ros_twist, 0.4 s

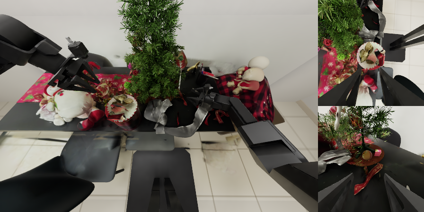R 581 -189 76, 52 81 -26, 84 -54 0, 73. L 440 253 319, 2 -47 -88, -100 -7 2, 42. Base. Camera 220 22 559, 49 0 -87, 0 -100 0

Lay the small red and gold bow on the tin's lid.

right_twist: {linear: {x: 0.000, y: 0.000, z: 0.000}, angular: {x: 0.00, y: 0.00, z: 0.00}}
right_gripper: {position: 0.074}
left_twist: {linear: {x: 0.002, y: 0.006, z: 0.006}, angular: {x: 0.01, y: -0.02, z: 0.01}}
left_gripper: {position: 0.044}
cmd_vel: {linear: {x: 0.000, y: 0.000}, angular: {z: 0.000}}
